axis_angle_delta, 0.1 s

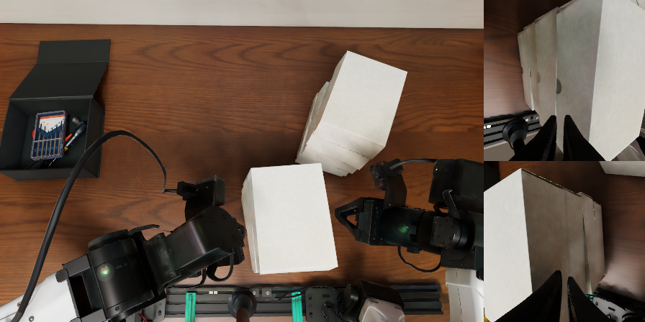R 164 -183 226, 27 55 -79, 5 -83 -56, 3. L 129 1 230, 29 -55 -78, 6 -81 59, 5. Camera 66 13 790, 33 -3 -94, 1 -100 3

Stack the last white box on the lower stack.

right position: 0.3 -1.7 0.3; rotation: -0.77 -0.58 0.27 4.5; gripper: 0.3
left position: 1.2 2.0 -0.4; rotation: 0.69 -0.43 0.58 4.8; gripper: 0.4
